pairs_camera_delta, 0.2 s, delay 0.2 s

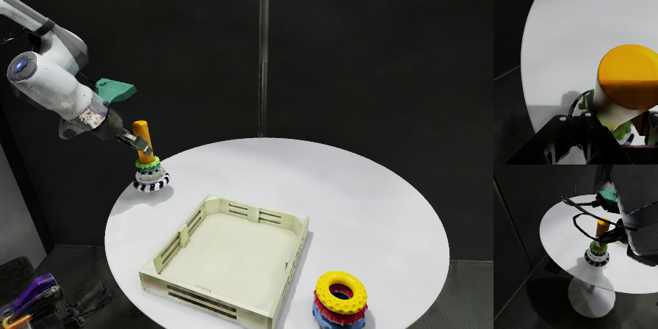R -285 -44 891, 42 42 81, 78 28 -55, 39. Camera 548, 0 -88 -48

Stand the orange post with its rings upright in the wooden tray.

position x=+44 y=-5 z=-60 rotation rx=-0.5 ry=-1.0 rz=+0.8 grip=-38
